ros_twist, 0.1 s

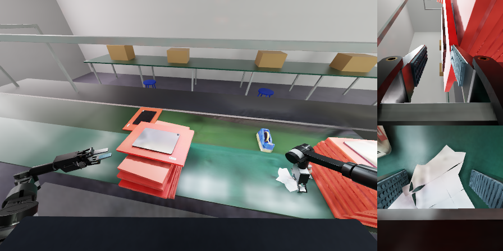R 452 -693 8, -9 -35 -93, -96 27 -1, 82. L 509 449 257, 35 -93 0, 0 0 -100, 33. Base. Camera 108 2 805, 76 0 -65, 1 -100 0

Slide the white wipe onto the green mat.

right_twist: {linear: {x: -0.006, y: 0.057, z: -0.001}, angular: {x: 0.03, y: -0.01, z: -0.03}}
right_gripper: {position: 0.084}
left_twist: {linear: {x: 0.000, y: 0.000, z: 0.000}, angular: {x: 0.00, y: 0.00, z: 0.00}}
left_gripper: {position: 0.036}
cmd_vel: {linear: {x: 0.000, y: 0.000}, angular: {z: 0.00}}
